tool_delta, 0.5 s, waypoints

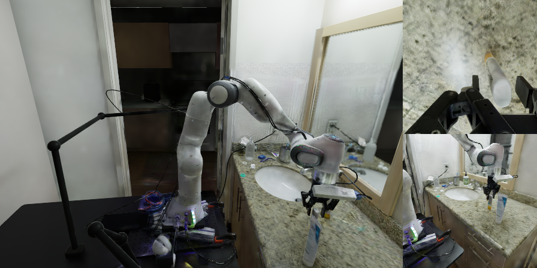R 483 606 720, 0 100 1, -98 0 21, 50. Camera 704, 0 33 95, 100 0 0

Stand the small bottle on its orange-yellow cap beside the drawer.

R500502497500501499501
